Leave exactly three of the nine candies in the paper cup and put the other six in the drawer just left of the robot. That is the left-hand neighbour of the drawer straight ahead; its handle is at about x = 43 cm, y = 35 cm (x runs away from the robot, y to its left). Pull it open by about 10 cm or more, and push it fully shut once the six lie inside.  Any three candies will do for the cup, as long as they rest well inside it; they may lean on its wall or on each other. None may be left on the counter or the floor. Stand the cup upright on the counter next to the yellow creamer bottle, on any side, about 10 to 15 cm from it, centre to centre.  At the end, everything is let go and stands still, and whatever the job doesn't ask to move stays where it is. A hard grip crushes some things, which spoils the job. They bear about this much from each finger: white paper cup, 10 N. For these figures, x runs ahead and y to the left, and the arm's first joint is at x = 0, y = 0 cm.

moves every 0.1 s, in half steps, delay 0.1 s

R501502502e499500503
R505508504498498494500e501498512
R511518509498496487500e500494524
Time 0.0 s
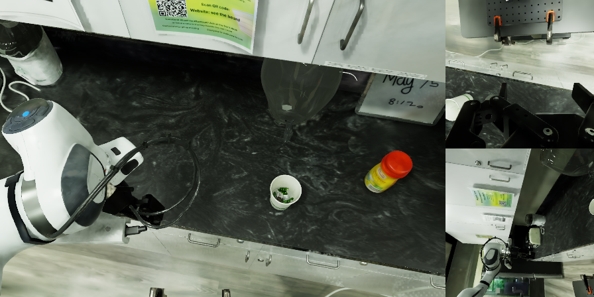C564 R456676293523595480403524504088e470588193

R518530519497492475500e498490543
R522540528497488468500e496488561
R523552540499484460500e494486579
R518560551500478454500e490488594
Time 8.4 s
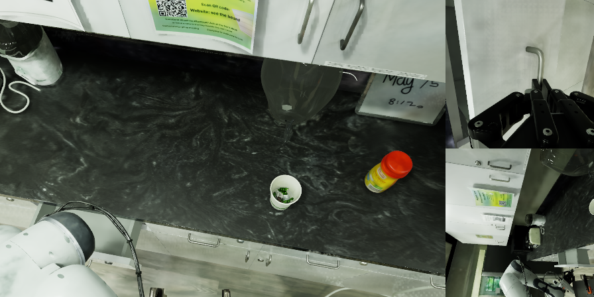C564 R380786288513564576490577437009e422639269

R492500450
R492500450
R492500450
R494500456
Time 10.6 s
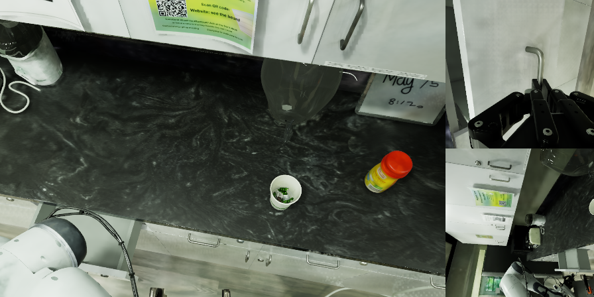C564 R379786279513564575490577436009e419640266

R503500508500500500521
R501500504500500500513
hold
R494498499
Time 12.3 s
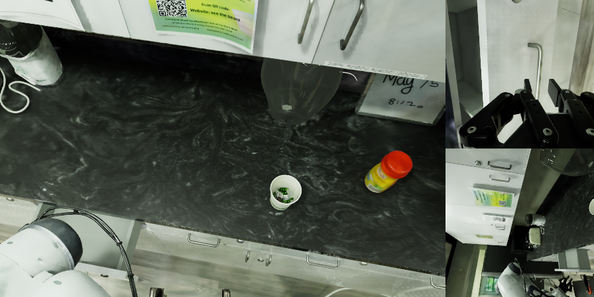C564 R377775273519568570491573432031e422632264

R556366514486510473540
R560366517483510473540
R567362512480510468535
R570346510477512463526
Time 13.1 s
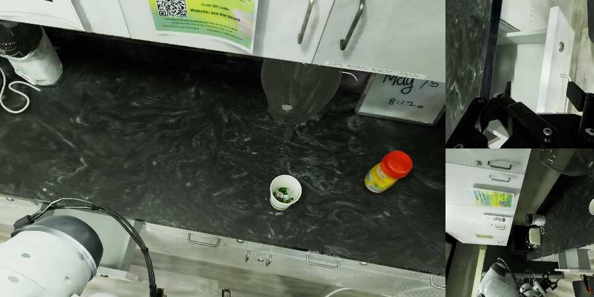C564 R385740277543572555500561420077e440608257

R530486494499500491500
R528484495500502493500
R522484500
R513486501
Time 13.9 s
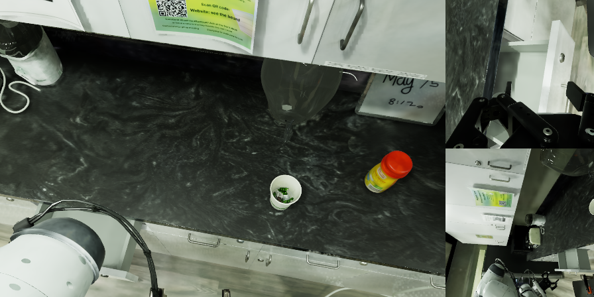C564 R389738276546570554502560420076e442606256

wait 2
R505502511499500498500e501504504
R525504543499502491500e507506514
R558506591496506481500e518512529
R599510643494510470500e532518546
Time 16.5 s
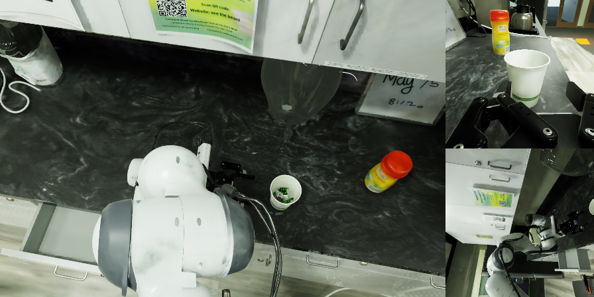C564 R524729331598519491491500400076e483617276

R498518518
R500518514
R502514510
R503508505
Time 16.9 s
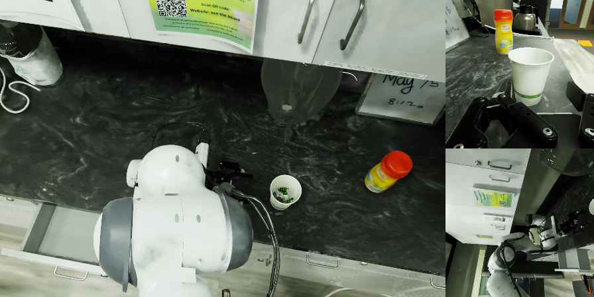C564 R523730333598518493493499400076e483618278

R502502503
hold
R499496498
R499496498
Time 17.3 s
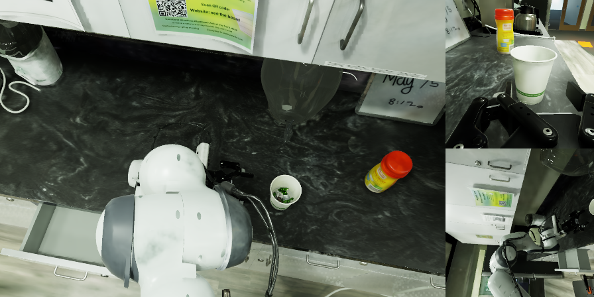C564 R524731334598517493493499400076e483620279

R499496496
R499496496
R501496497
R501496497
R501496497
R501496497
R520510498501508502512
R542524500501516502512
R561538504501524502510
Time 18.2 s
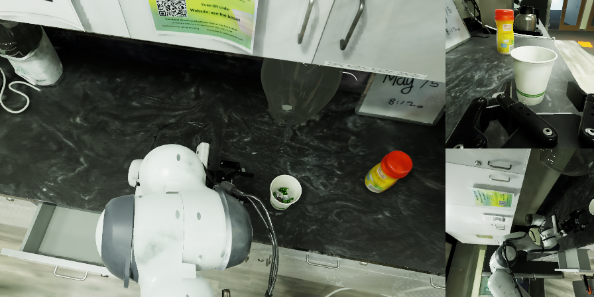C564 R525731334598517493493500400082e483620279

R571554507499530503500
R573560500498524504500
R571558494498518504500
R568546489496510505500
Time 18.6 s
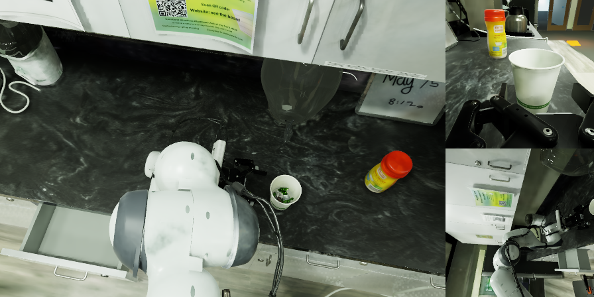C564 R535734334597515483483501402088e486624281

R560534492497506507500
R546526500497502507500
R538522503497500507500
R533522502497498507500
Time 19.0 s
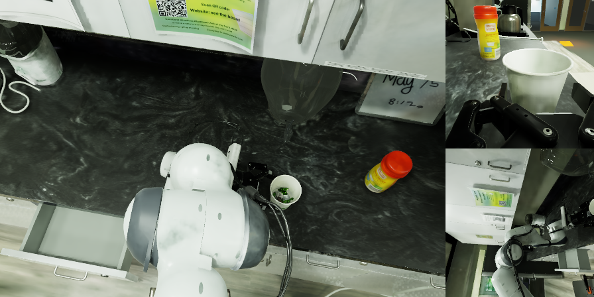C564 R544736331597515479478501402088e490626282

R531522503497498507500
R527520501497498507500
R524520500497498507500
R522520500497498507500
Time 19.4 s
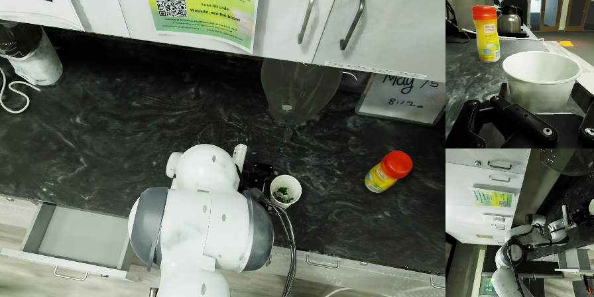C564 R547737331597514479478502402088e492626281

R522520500497498507500
R523520498496496508500
R520520498496496508500
R514518500496496508500
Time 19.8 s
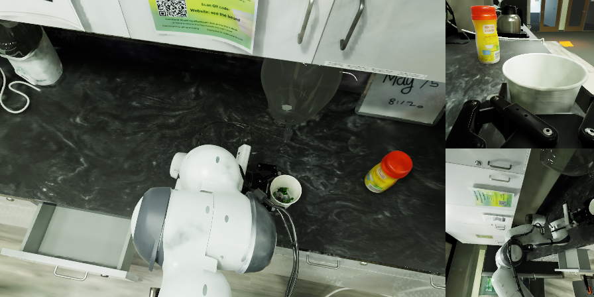C564 R550737331597514478478502402088e493627281

R509518499496498508500
R506516501496498508500
R503514501497498507500
R503508501
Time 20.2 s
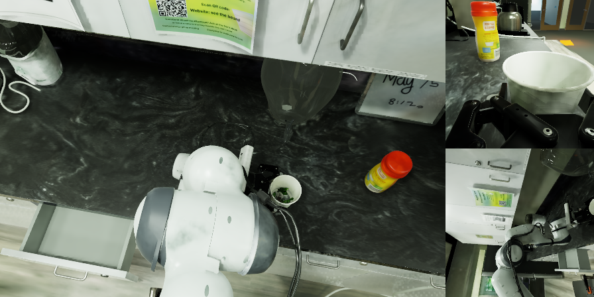C564 R551738331596516479479500402088e494627281

R500504500
hold
hold
hold
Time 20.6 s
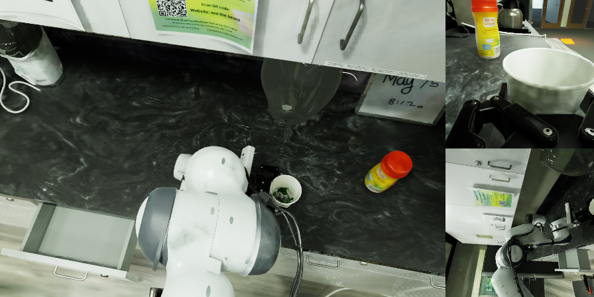C564 R552739331596517479479499402088e494627281

hold
hold
hold
hold
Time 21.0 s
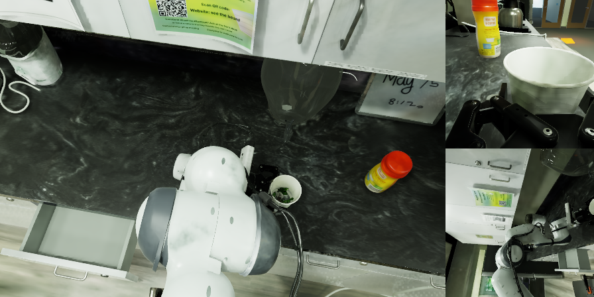C564 R552739331596518480479499402088e494626281

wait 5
R501498497
R501496497
R501496497
R502498499
hold
hold
hold
R500500500500500500489
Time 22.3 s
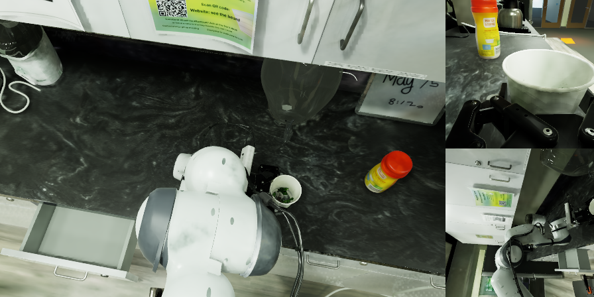C564 R552739331596518479479500402088e494626280

R500500500500500500489
R500500500500500500490
hold
hold
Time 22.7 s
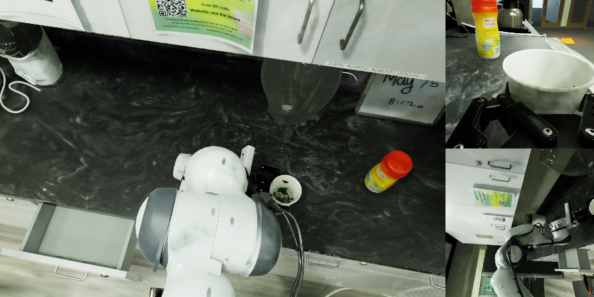C564 R552739331596518479479500402077e494626280

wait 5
R500492500
R500484500
R500462500
R500442500
R499448498
R499462496
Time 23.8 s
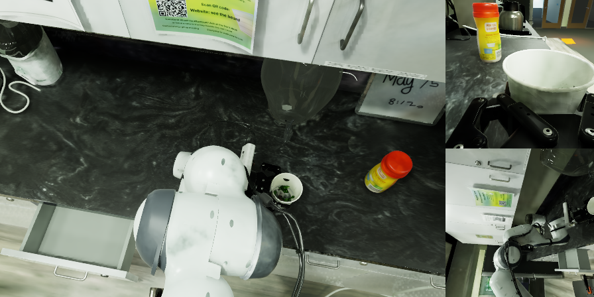C564 R552735331596518480480500402077e494624279

R497482492
R496496491
R497502492
R498502497
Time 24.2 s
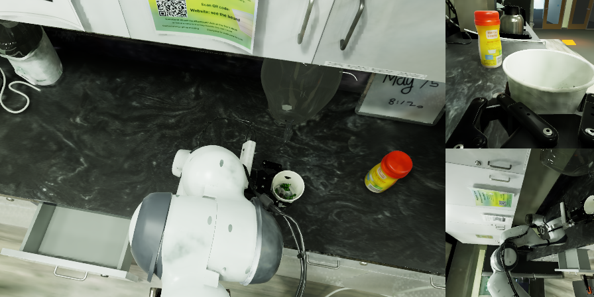C564 R552731331596517480480500402077e494621277

hold
hold
hold
hold
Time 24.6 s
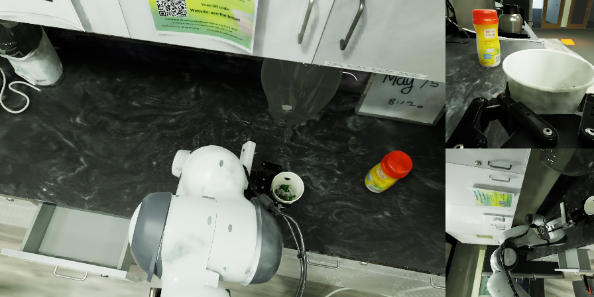C564 R552731330596518480479499402077e494620277

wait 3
R474494487502514506500
R447488473504530512500
R451486478504526512500
R441480478505530511500
R435480472505534511500
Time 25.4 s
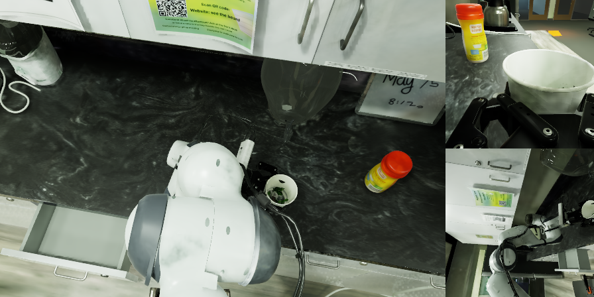C564 R545731327592524469468500405077e493619276

R445484473504530509500
R436486474507532510500
R430486473507534510500
R433488474507532507500
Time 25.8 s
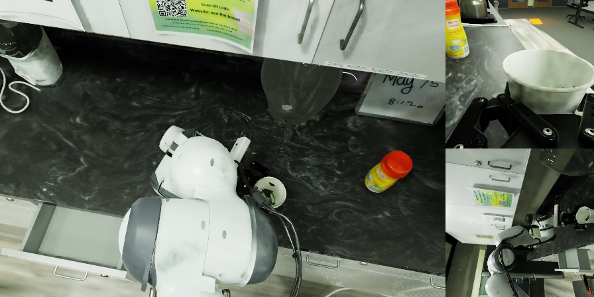C564 R535729323584532456454499411077e491618275

R427488475509534506500
R421490474512536506500
R423492473511534505500
R419492474512536504500
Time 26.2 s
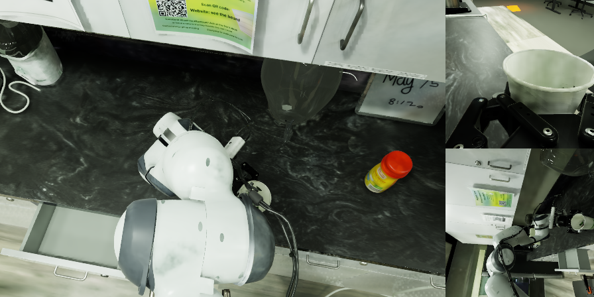C564 R523727319573539444440498420077e490617275

R416492473512536504500
R415492476512536504500
R414492477513536501500
R412492478513536501500
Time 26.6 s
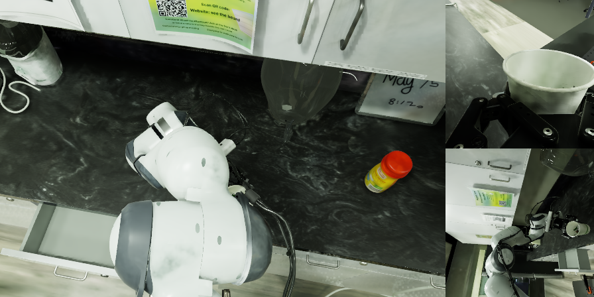C564 R509727316561547436428498430077e489616274

R411494477512536499500
R411494477512536499500
R409496478513538498500
R409498478513538498500
